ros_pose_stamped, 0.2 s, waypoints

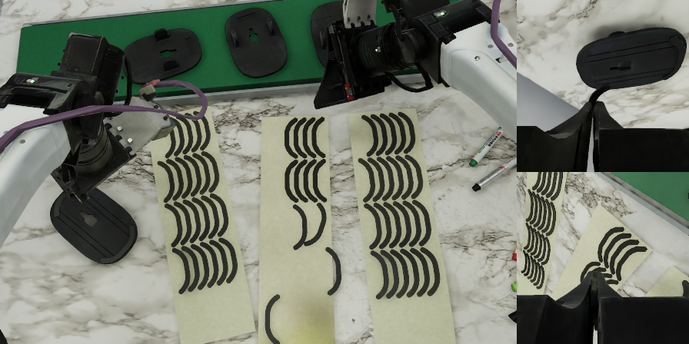R 427 -1 101, 17 72 -67, 49 -65 -58, 0. L 291 327 105, 14 22 -97, -70 -67 -25, 5. Camera 4 0 852, 38 10 -92, 4 -99 -9
right_pose: {position: {x: 0.4272, y: -0.0011, z: 0.1006}, orientation: {x: -0.892, y: -0.200, z: -0.179, w: 0.364}}
right_gripper: {position: 0.0000}
left_pose: {position: {x: 0.2912, y: 0.3275, z: 0.1049}, orientation: {x: -0.912, y: 0.388, z: -0.020, w: 0.130}}
left_gripper: {position: 0.0047}

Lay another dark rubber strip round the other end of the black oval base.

left_pose: {position: {x: 0.3007, y: 0.3452, z: 0.0875}, orientation: {x: -0.925, y: 0.348, z: -0.034, w: 0.149}}
left_gripper: {position: 0.0000}
